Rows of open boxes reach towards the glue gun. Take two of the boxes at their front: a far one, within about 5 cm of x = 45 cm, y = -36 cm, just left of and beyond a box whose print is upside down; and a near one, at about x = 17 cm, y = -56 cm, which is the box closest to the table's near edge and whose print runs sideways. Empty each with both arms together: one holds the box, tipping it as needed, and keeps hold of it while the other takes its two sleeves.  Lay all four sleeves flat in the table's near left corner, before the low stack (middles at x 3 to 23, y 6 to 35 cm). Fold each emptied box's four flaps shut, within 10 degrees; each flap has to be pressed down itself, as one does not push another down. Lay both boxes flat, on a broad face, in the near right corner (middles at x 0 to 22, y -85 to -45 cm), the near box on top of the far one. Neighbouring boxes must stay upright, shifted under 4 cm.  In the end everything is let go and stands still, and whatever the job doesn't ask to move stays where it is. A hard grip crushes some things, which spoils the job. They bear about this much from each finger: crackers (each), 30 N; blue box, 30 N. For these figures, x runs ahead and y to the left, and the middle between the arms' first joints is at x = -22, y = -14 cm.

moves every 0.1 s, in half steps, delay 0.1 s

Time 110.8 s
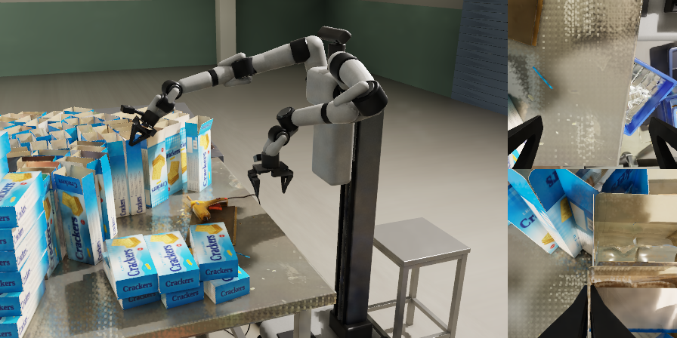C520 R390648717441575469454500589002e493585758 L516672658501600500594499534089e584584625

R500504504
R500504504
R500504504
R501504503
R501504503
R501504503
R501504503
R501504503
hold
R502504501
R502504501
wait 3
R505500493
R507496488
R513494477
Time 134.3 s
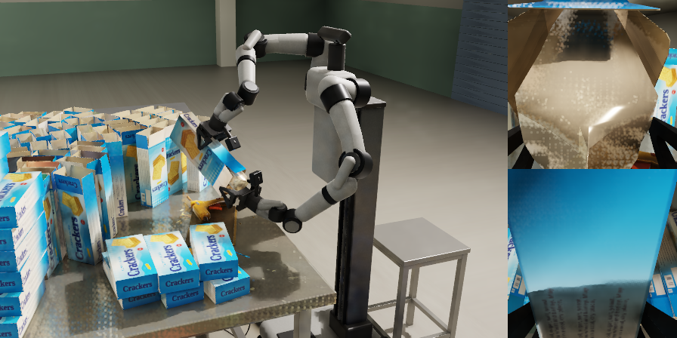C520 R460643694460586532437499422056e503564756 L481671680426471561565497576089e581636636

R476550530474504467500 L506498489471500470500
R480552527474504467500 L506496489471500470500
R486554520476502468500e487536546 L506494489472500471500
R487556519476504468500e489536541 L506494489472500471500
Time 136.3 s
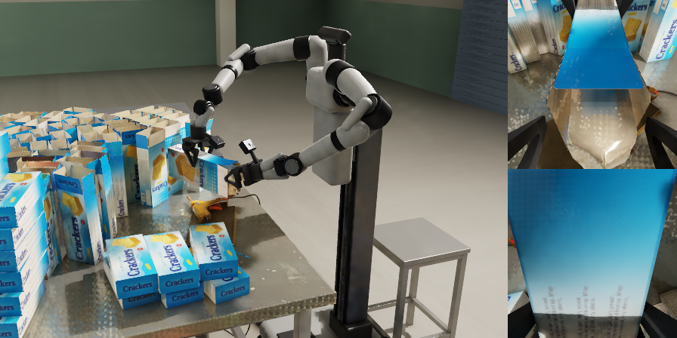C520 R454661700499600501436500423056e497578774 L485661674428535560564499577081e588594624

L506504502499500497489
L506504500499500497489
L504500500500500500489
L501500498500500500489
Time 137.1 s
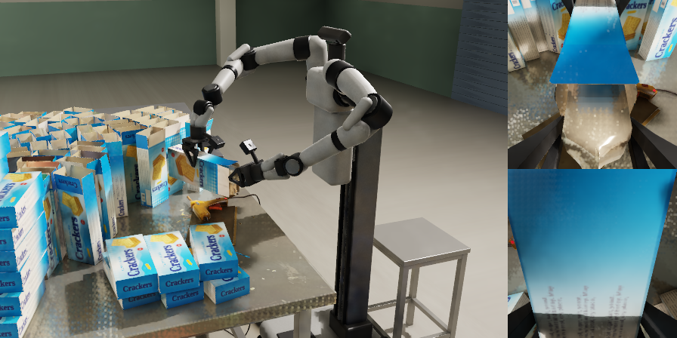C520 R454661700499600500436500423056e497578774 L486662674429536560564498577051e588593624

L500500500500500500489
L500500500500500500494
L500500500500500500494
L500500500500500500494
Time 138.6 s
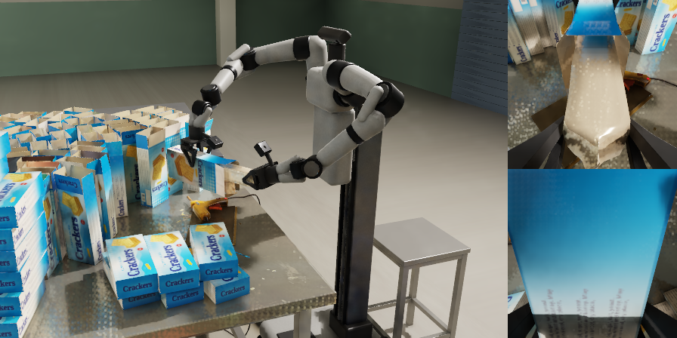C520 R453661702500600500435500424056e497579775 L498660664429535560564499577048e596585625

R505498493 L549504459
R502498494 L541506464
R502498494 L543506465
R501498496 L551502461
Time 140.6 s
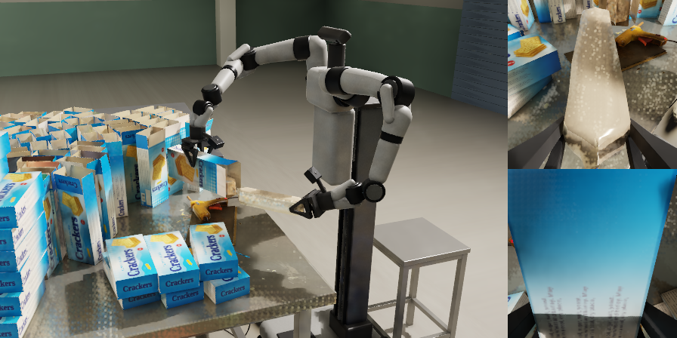C520 R454661701499600500436500423056e497579775 L533674636418537544547499588048e603582627

L496568516500474500500
L498564518502478501500
L497566520502478501500
L494570515500474500500
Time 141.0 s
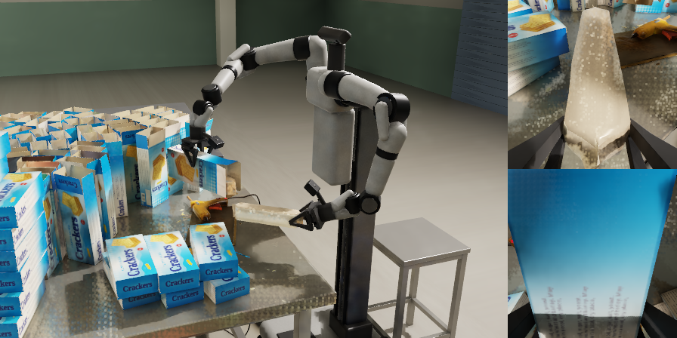C520 R454661701499600500436500423056e497579775 L532687638412537529531500595048e600593625

L495564519502478501500
L494560517501482503500
L493556508499484502500
L492548510499486502500
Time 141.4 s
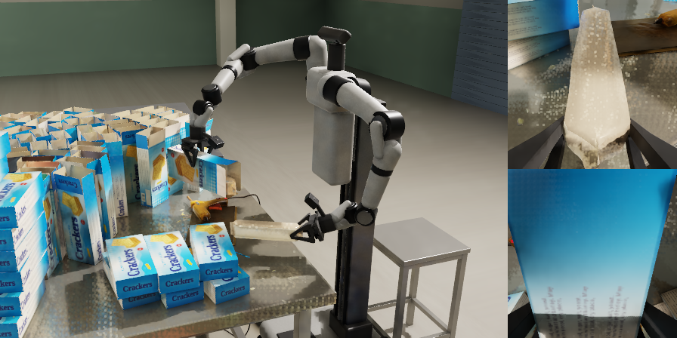C520 R454661701499600500436500423056e497579775 L532700640408537515516500599048e598606626

L494540511499490502500
L495522502
L496518500
L496520499
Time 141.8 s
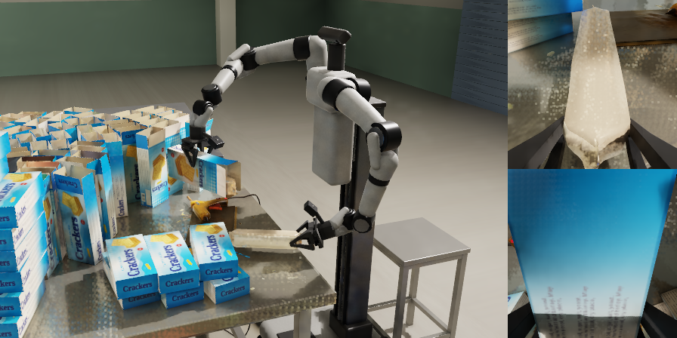C520 R454661701499600500436500423056e497579775 L532706642408537510511500599048e597614627

L496520500501498503500e512526507
L496516505e515522506
L503514510
L506516507
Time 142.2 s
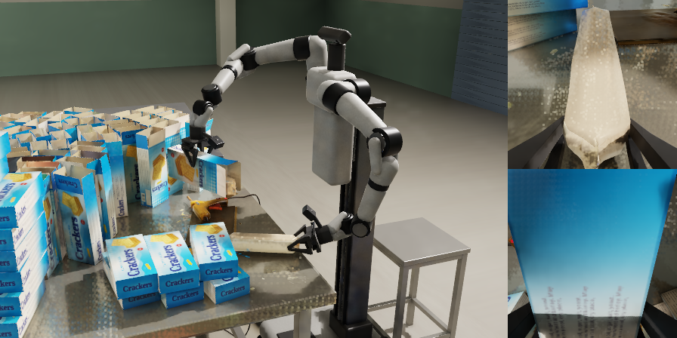C520 R454661701499600500436500423056e497579775 L531710641407536508509500600048e598618628

L497512501498500499500
L494510500
L495510502
L496508499
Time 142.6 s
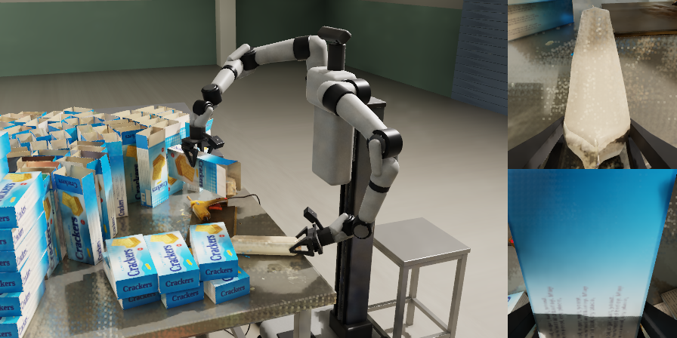C520 R454661701499600500436500423056e497579775 L532712642407537509509500600048e599619629

L500506500500498500515
L500504500500498500515e512506502
L500504500500500500511e512506502
L503502503
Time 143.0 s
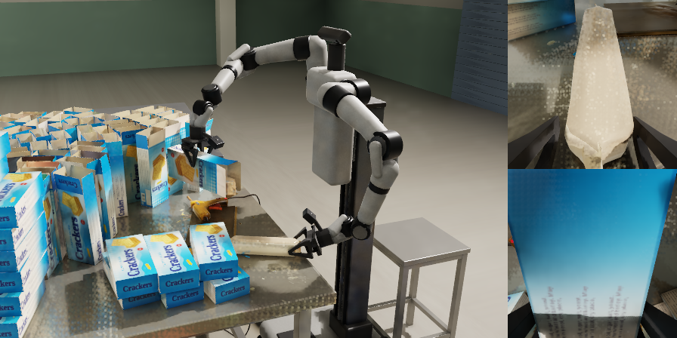C520 R454661701499600500436500423056e497579775 L530712642407536507508500600061e599620629

L508504501
hold
hold
hold
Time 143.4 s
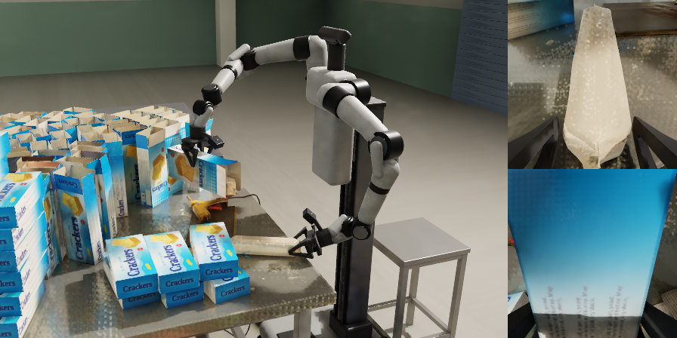C520 R454661701499600500436500423056e497579775 L531713642407536508508499600062e600620629

hold
L496498499
hold
hold
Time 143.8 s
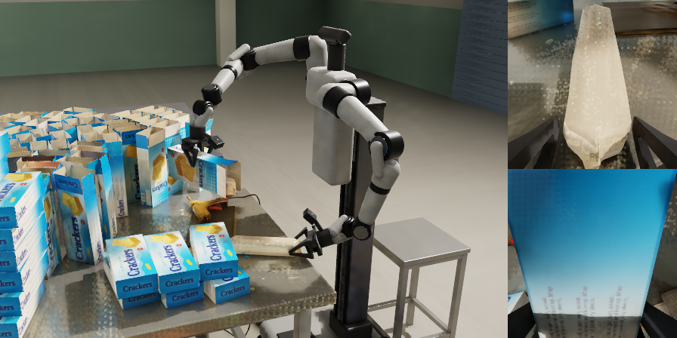C520 R454661701499600500436500423056e497579775 L531713642407536508509500600062e600620629

hold
L502472501501502492500
L506446502502506484500
L501426496500510483500
L495424490499510485500
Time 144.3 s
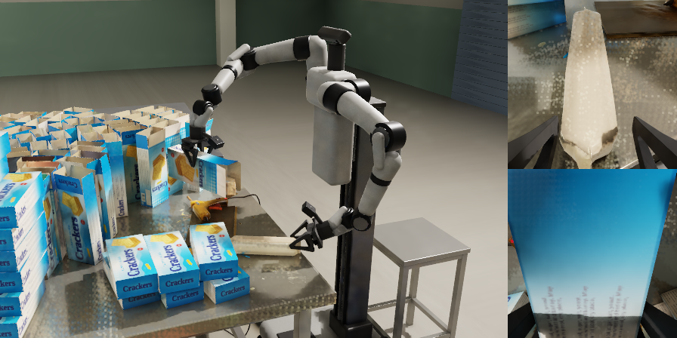C520 R454661701499600500436500423056e497579775 L532706644411543513512497599062e600611627

L495438496500508487500
L479450509500512494529
L464456523501518498529
L461460524502516501517
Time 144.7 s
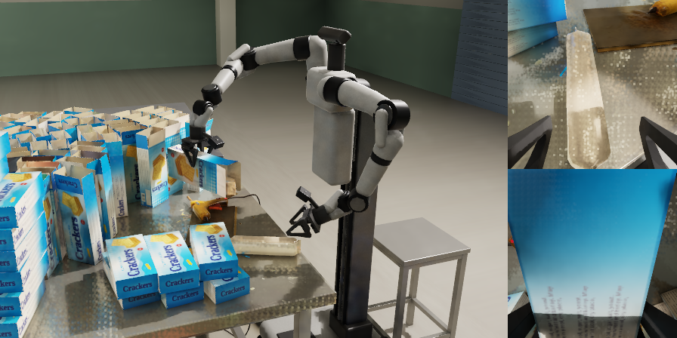C520 R454661701499600500436500423056e497579775 L529695646415549521522495598080e601596625

L455468524502516505500
L449474528503518510500
L438472535502520511500
L433470542504522512500
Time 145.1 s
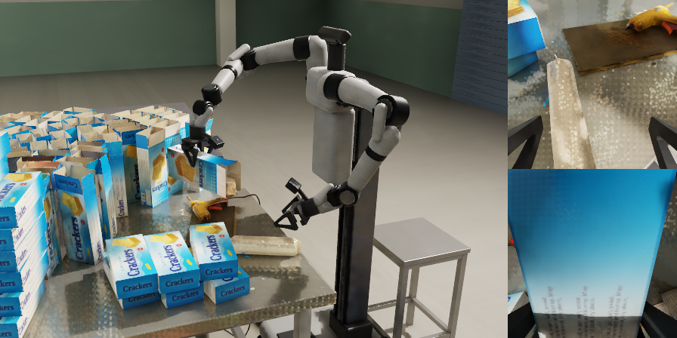C520 R454661701499600500436500423056e497579775 L521689651417546532534495594089e600594625

L435470542504522512500
L436470540501522513500
L438472541502522511500
L437472543504522512500
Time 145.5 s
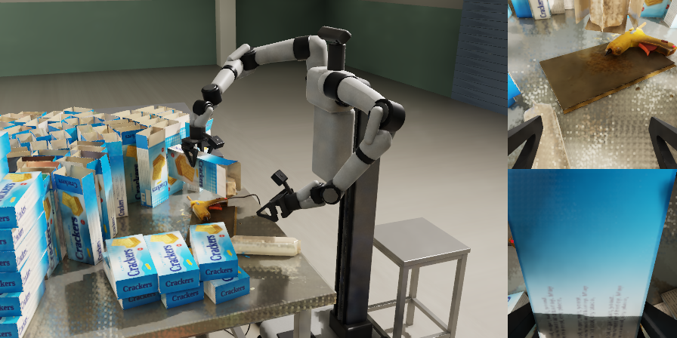C520 R454661701499600500436500423056e497579775 L509683659420539547549496587089e597597624

L437474537502520511500
L439478539503516510500
L438480541501514509500
L448484536502512507500
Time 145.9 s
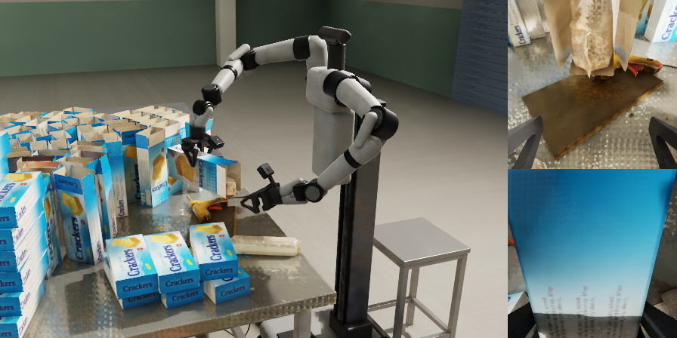C520 R454661701499600500436500423056e497578775 L497679667425532558561498580089e592603624

R500494500503500503500 L448490538504506508500
R501488498506500507500 L442498542505502508500
R501488496506500507500 L455500537506500507500
R504474495513500516500 L457498531513498516500
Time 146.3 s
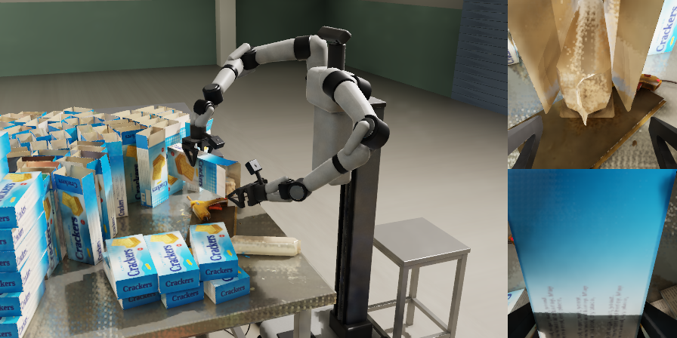C520 R453660701497600502435500424056e497577773 L487677675427527563565500576089e587611625

R509464493521500525500 L453498536521498525500
R516452480523496530500 L465500536526500529500
R512446479522496532500 L484500531528502529500
R513450483524498532500 L490504516526500527500
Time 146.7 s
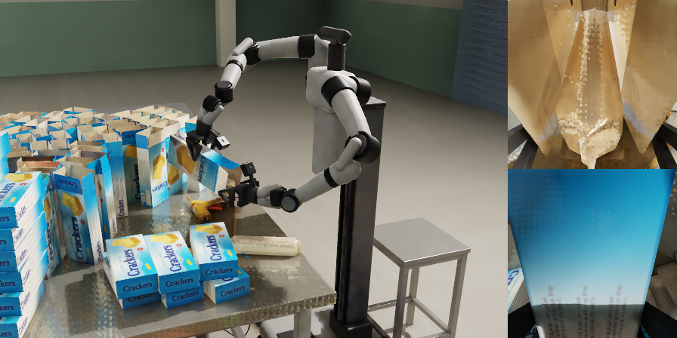C520 R455654700481597516435500424056e499571767 L480676681424505564564501576090e583624630

R515454482525500531500 L490504511526500527500
R517460478522498527500 L489498517524500526500
R517466478519498524500 L489498513522498521500
R510478489513500517500 L492498510516498514500
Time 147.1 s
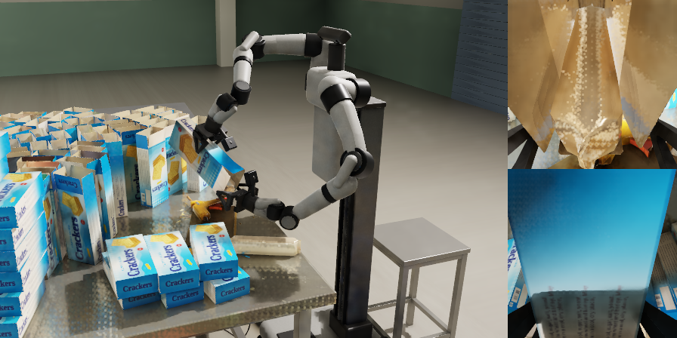C520 R459646696463587531436500423056e503564757 L478676682426481564565501576090e581637637

R505486491507498511500 L494498504510498508500
R499492497 L495496502505498504500
R497494501e512486490 L496496500
R497496501e510486491 L496498499
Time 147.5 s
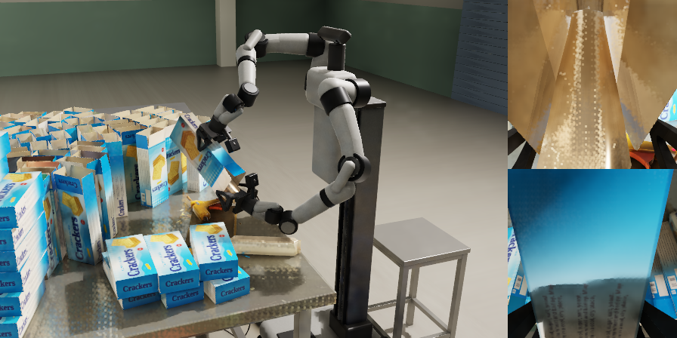C520 R460644695458583535437500423056e505562753 L478676683427473562565500576090e580642641

R499496497 L496498499
R492506504492502493500 L497500497496498492500
R488516508487502484500 L502502494488500485500
R483532517479502475500 L509500493480502478500
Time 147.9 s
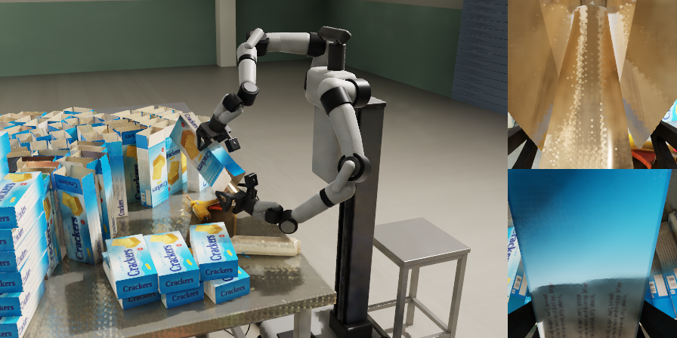C520 R460644695459585533437499423056e505562754 L477676683425476562564499577090e581640640

R482544521477502470500 L509502486474500473500e518432451
R483548522474502467500 L511500487472500471500
R487548519474502467500 L513500488474500471500
R493530514484502479500 L508500490483500483500
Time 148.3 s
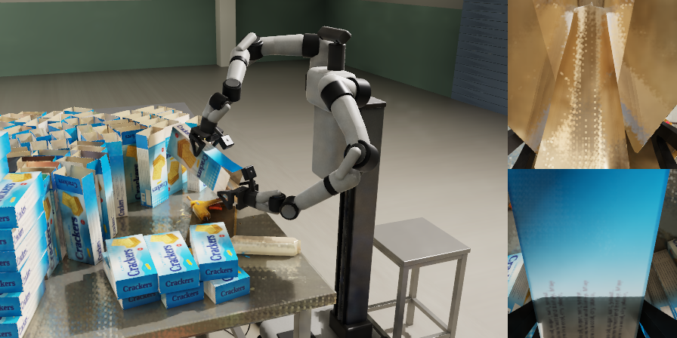C520 R456651698477596518437499422056e501567764 L479677682423502564564499577090e583628631

R494522511490502486500 L508496484488500487500
R497520503488500485500 L514498484487498484500
R497524501485500482500 L518496479484498481500
R493528512487504483500 L513492477483498483500
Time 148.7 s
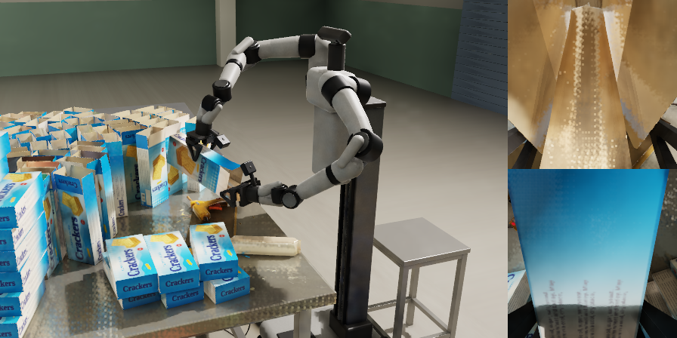C520 R455655699488599510438500422056e499572769 L482677680425517564565499576090e584619627

R495518507491504490500 L508494484489498490500
R499512502492502493500 L507494488493498491500
R501508498492500493500 L510498489495498490500
R500508500495500492500 L509494488494498493500
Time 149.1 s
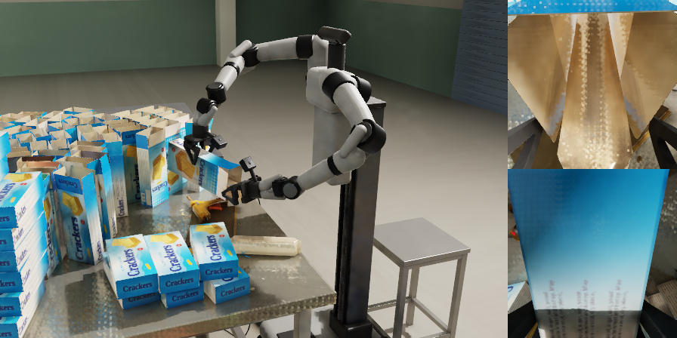C520 R454659700494600505437500422056e498575772 L483676677427527562565499576090e585612625

R497510503494502493500 L507496488494498493500
R499508502494502493500 L510498491495500492500
R502508501494502493500 L508496490495498492500
R500508500494502493500 L508494490494498493500
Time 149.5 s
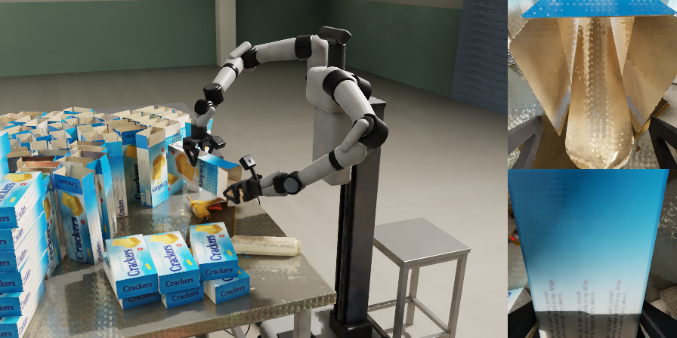C520 R454660700498600502437500423056e498576773 L485675675428533561564500576090e586608624

R500506500496500494500 L506496496
L504500495499498497494
L503502499501500498494
L503502499501500498489
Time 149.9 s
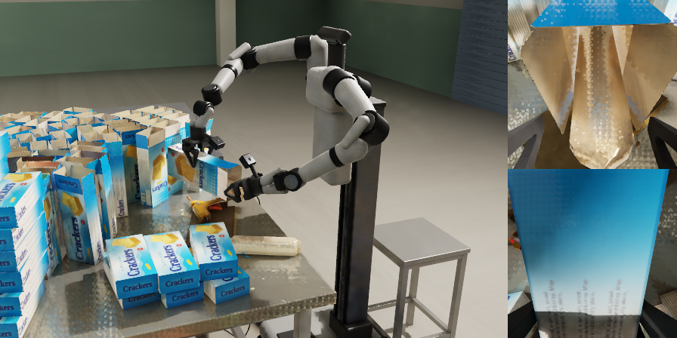C520 R454661700499600501437500422056e497577773 L485674675428535560564500576086e587606624

L503502499499500497489
L504502501500500500489
L503502499500500500489
L503502499500500500489
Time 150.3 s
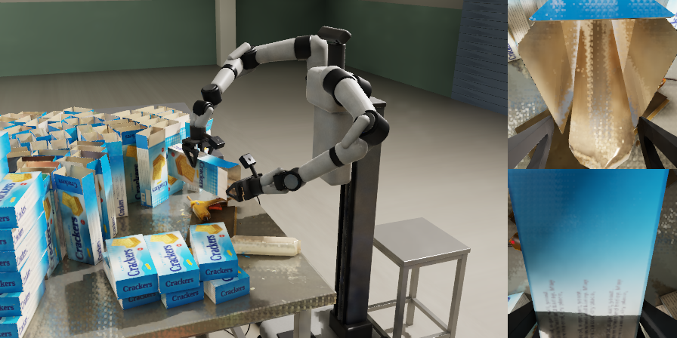C520 R454661700500600500437500423056e497577773 L485674675428535560564500577068e587605624

L503502499498500499489
L502502501500500500489
L500500500500500500489
L500500500500500500489
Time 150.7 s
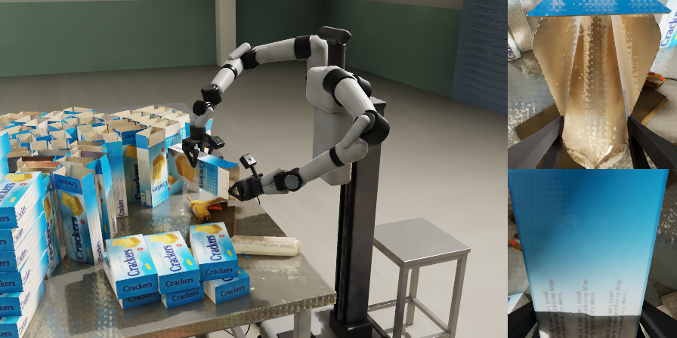C520 R454661700500600500437500423056e497577773 L486674675429536560564500577051e587605624

L498500499500500500489
L500500500500500500494
L499498502500500500494
L500500500500500500494
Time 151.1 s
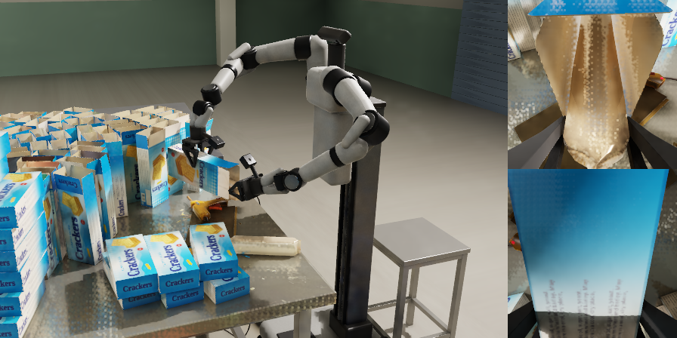C520 R454661700501600500437500423056e497577773 L486674674429536560564500577048e587605624

L500500500500500500505
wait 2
L510496491
L521494482
L538492467
R493500506 L549494459
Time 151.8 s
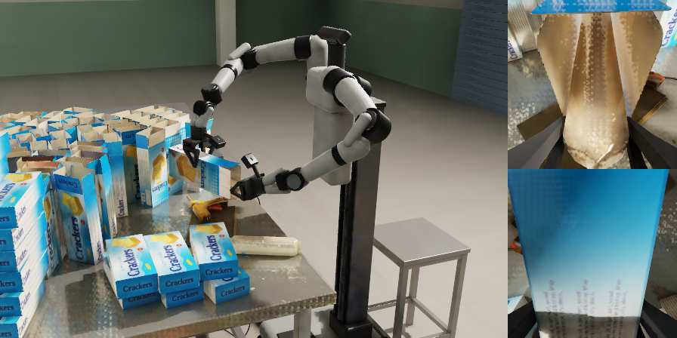C520 R456661699502600499437500422056e497577773 L488673673428535560564500577048e589603624

R487500512 L562500448
R480500518502506505500 L569512440496498494500
R468500529505508508500 L555522450495498492500
R476498523504506506500 L550518457498498495500
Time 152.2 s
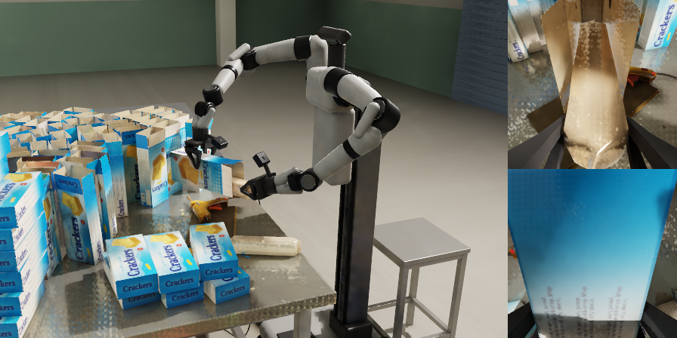C520 R455661699502600498437500422056e497578773 L497671664428535560564501577048e594595623

R503498497 L549500465
R509500493 L543502469
R506500496 L545506465
R503500497 L551498461
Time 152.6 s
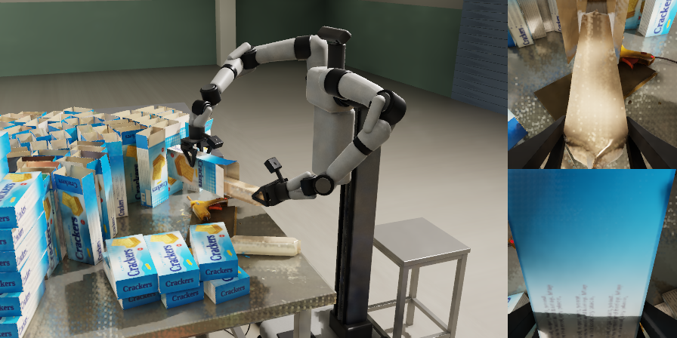C520 R453661701500600500435500424056e497577774 L506672657428536560564501577048e598590624

R503500497 L542502467
L545504463
L548498462
L542502468
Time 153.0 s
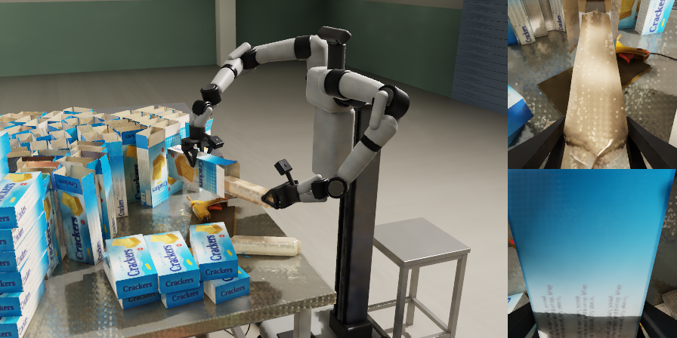C520 R453661701500600500435500424056e497577774 L514671651428535560564501577048e600587625

L545504463
L550496463
L543500465
L546506462
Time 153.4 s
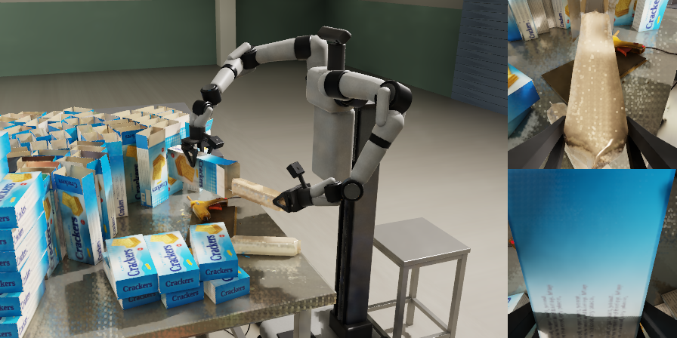C520 R453661701500600500435500424056e497577774 L523671643428535560564500577048e601584625

L548502462500498500500
L542508467
L534518472501488498500
L527524474502478501500
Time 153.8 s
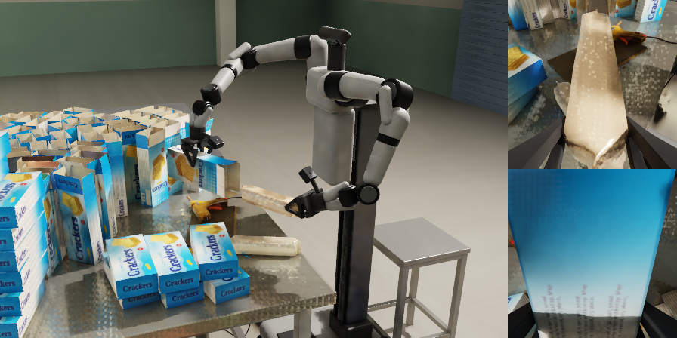C520 R454661701500600500436500424056e497577774 L531672636427536558562501578048e602583626

L524542475503468499500
L514548480501462498500
L504548489501462503500
L508550490501464503500
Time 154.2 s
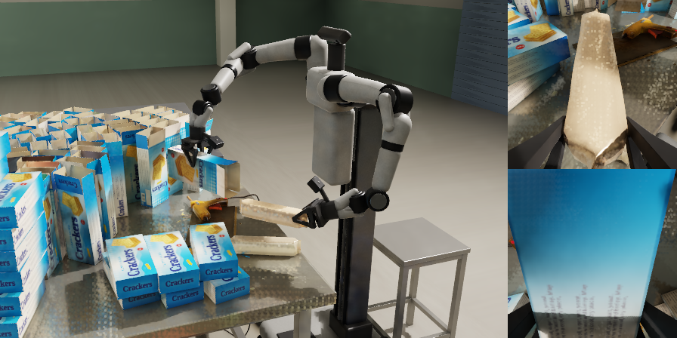C520 R454661701500600500436500424056e497577774 L535680630416537539542501591048e602587625

L508550490502464501500
L510550489502462501500
L508554490502466501500
L507560492502468501500
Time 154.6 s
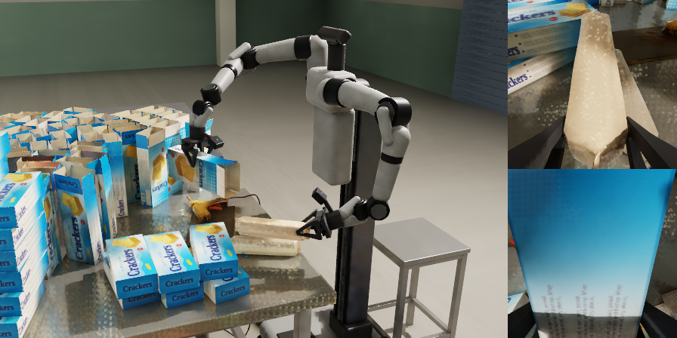C520 R454661701500600500436500424056e497577774 L537690626408536516517501599048e602596625

L503564499502480501500
L499560502501490503500
L494546498500494504500
L496534500
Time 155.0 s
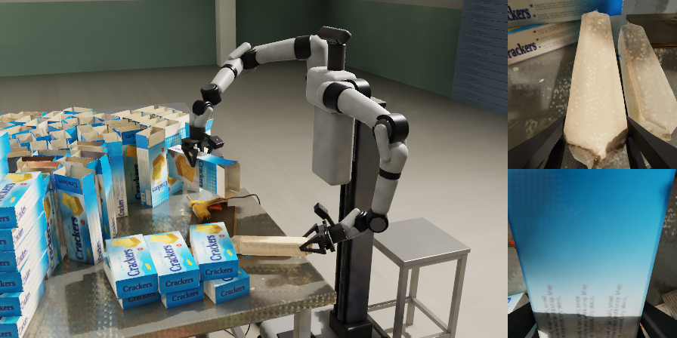C520 R454661701500600500436500424056e497577774 L538702626407537504505500600048e601608626

L497528503
L496522500
L496518500
L496514500
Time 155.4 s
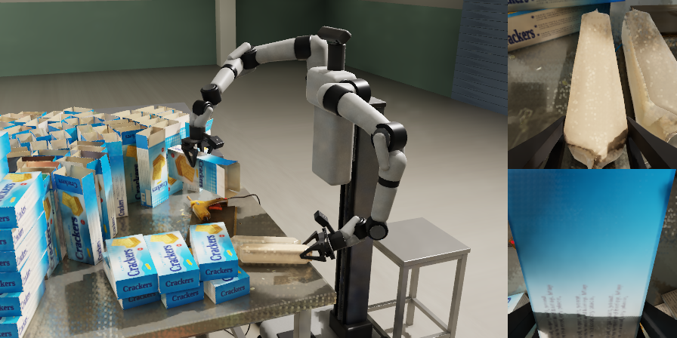C520 R454661701500600500436500424056e497577774 L539708626407537503503500600048e601614627

L493512502
L494510500
L494510500
L497514501
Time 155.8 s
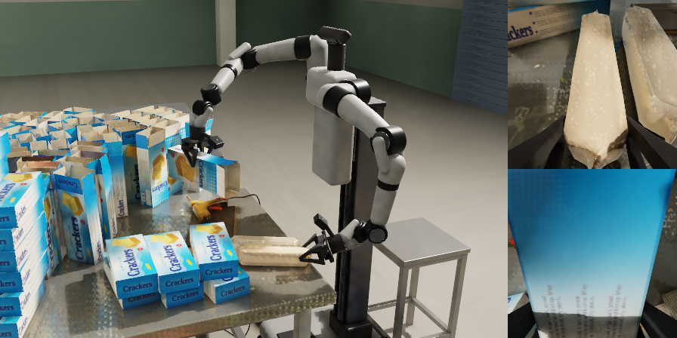C520 R454661701500600500436500424056e497577774 L538710625407536503504500600048e601617628

L499516502
L503518503
L505518504501498496515
L508518503500498494515
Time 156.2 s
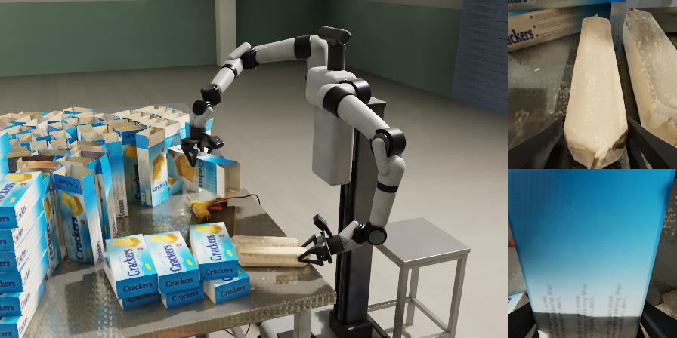C520 R454661701500600500436500424056e497577774 L537711625406534503504500600050e601618628

L503508503501500498511
hold
hold
hold
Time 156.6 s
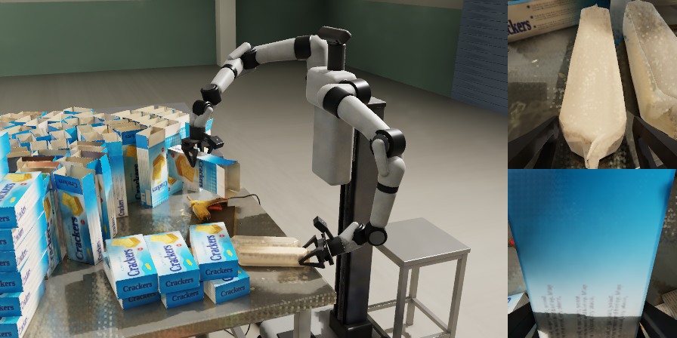C520 R454661701500600500436500424056e497577774 L538713626407536503503500600062e601617628

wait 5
L503472499501502492500
L508446501502506484500
L503416497501510479500
L499404491501514479500
L475410516503518492500
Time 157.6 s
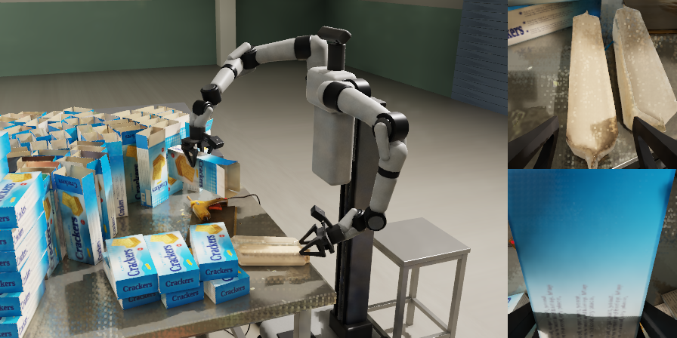C520 R454661701500600500436500424056e497577774 L538702628412546510509496600062e601604625

L458428532503518503500
L450452548505520510500
L453466553506520513500
L451472546505516515500
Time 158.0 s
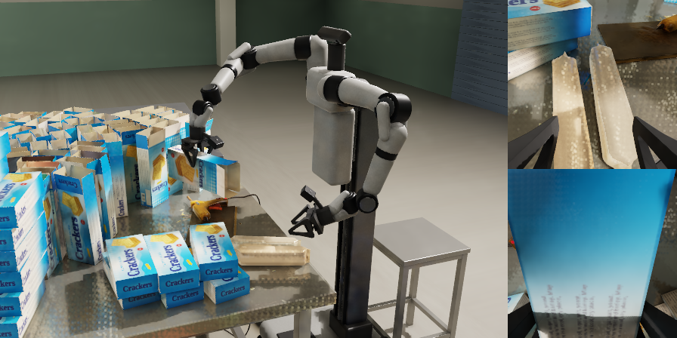C520 R454661701500600500436500424056e497577774 L531689634412543522521494598062e601592625

L443468549506518517494
L440466553506518517494
L443466551505518517489
L445466552505518517489
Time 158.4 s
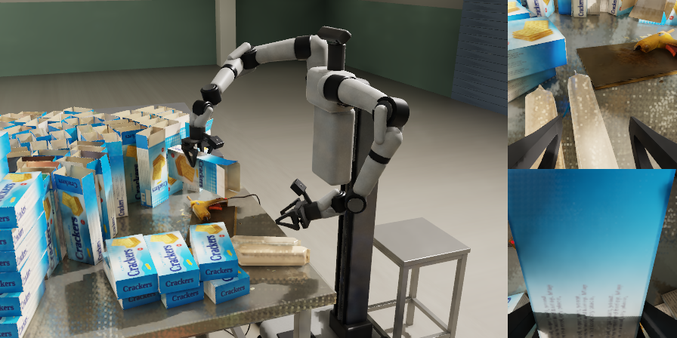C520 R454661701500600500436500424056e497577774 L520684643412533533532493594054e600595625

L445468550505518517489
L447470551505518517489
L445468552506518517489
L445470550505518515489
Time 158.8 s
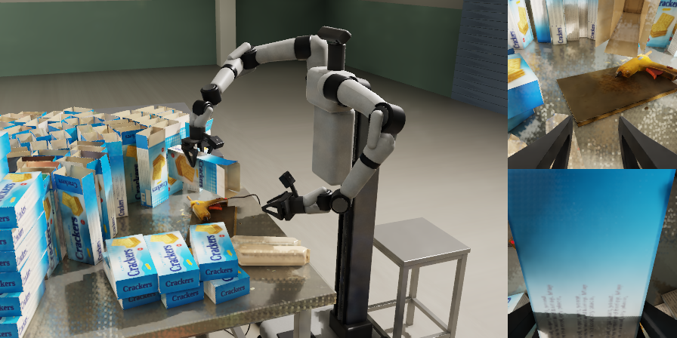C520 R454661701500600500436500424056e497577774 L510678652413521544544494590036e597600624

L446470548505518515489
L449470547505518517489
L454474543503516514489
L463478537502512511490
